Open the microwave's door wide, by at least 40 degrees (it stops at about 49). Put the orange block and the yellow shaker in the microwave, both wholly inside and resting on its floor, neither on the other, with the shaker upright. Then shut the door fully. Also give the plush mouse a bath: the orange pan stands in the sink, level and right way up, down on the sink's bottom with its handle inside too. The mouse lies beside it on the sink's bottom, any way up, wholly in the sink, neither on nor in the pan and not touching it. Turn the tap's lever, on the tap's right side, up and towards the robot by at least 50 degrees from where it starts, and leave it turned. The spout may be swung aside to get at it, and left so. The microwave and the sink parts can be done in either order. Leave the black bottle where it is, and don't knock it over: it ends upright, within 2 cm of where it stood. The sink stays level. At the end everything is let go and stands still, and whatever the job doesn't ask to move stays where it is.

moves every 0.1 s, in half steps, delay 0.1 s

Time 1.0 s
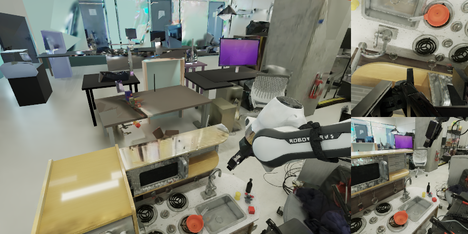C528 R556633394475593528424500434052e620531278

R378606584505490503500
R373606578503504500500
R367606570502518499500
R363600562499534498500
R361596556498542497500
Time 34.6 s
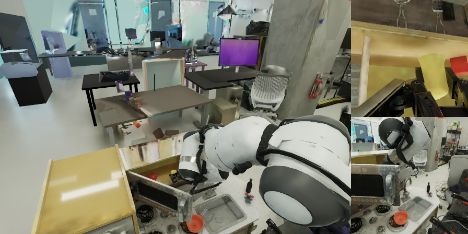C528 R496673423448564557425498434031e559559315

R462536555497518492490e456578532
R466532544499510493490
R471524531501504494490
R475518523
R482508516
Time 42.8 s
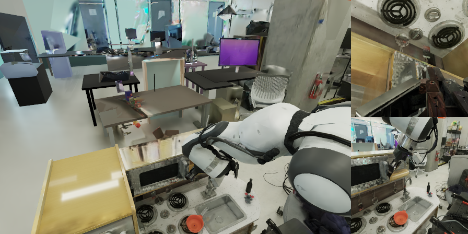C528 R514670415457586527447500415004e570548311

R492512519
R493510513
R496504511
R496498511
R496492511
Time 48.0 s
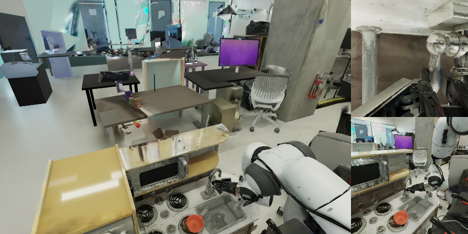C528 R560727460434537566430501429019e581601359

R539490421499498493490e463464476
R538490422498500494490
R532488434498500497516
R525484445496500498516
R520480454497500500515e476472483
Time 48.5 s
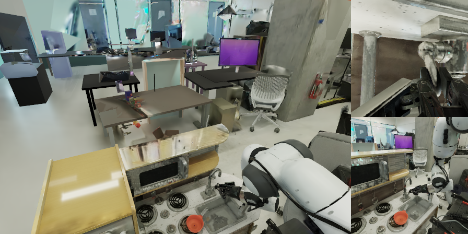C528 R564728453435539566431505428023e578600357

R515476465497500500508e478474485
R505474478
R499472486
R500476490
R502484493
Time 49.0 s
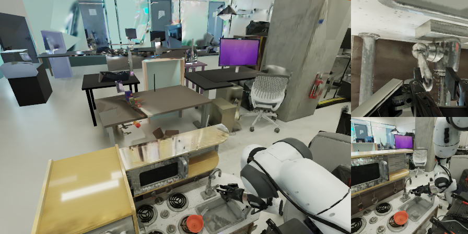C528 R565727449435540565431506428035e576598356

R505494496
R504500499
R503504500
R500506503
R498506504
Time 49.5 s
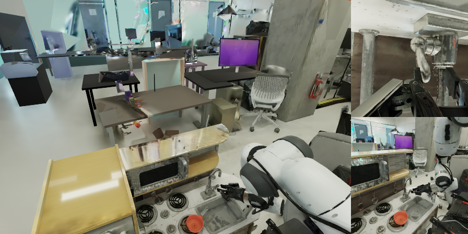C528 R566725448435540565430504428035e575595355

R498506504
R498506504
R498506504
R498506504
R498506504
R500506503
R500506503
R501506502
R501504502
hold
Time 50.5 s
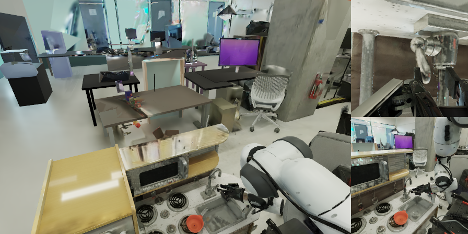C528 R566725448435540565431504428035e575596355

hold
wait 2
R528482496492504499500
R554466491483506498500
R591470499470512485521
R615476506463518473521
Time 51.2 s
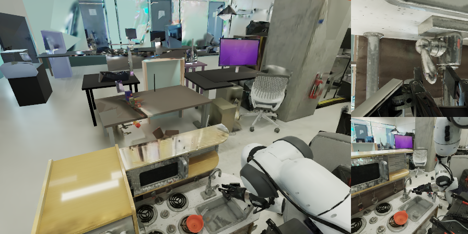C528 R570725449437542565429502429036e575595355

R614478509458522467518
R602482506457524465509
R577488498456528466500
R561496490456532466500
R542500479455534469500
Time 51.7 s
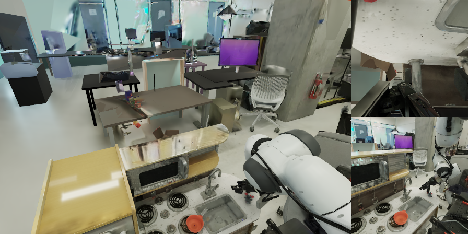C528 R591724452457569559419499442056e576589354

R533500474456536471500
R530498474457538475500
R530498474457540478500
R531498475459542481500
R533498477461544483500
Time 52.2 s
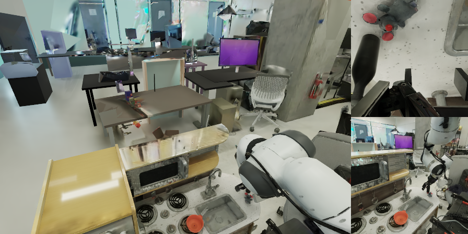C528 R598726447482589542407498463056e571589351

R533500477463546486500
R531502478463546489500
R533506477464548490500
R534512475464548493500
R534516475465550495500
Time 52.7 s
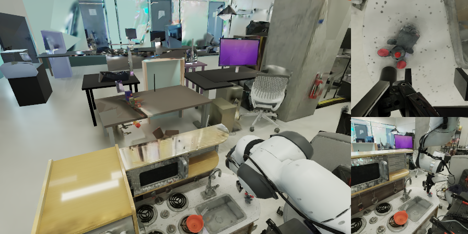C528 R603727443496598521400497493056e570590350

R534518475465550497500
R533518477466550499500
R533518477464550500500
R524512486474536500500
R519508495486520498500
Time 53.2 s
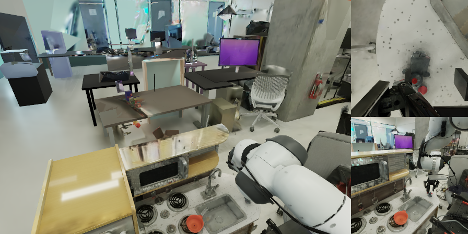C528 R608730438498600500404498526056e569595351

R512502498493508498500
R506500498495502497500
R502496496495500497500
R503494498
R503494498
